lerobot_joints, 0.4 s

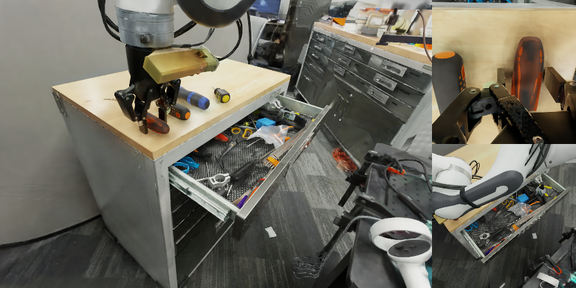R joints 3 47 38 -81 -36 121 47, 640 374 11, 9 0 -100, -3 100 -1, 46. Camera 293 609 253, 48 -66 -58, -77 -63 7
{"j1.pos": 3.3, "j2.pos": 47.2, "j3.pos": 38.0, "j4.pos": -81.0, "j5.pos": -35.7, "j6.pos": 121.3, "j7.pos": 47.2, "grip.pos": 54}

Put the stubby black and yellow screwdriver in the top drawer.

{"j1.pos": 2.6, "j2.pos": 46.2, "j3.pos": 38.2, "j4.pos": -82.0, "j5.pos": -35.9, "j6.pos": 122.2, "j7.pos": 47.4, "grip.pos": 54}
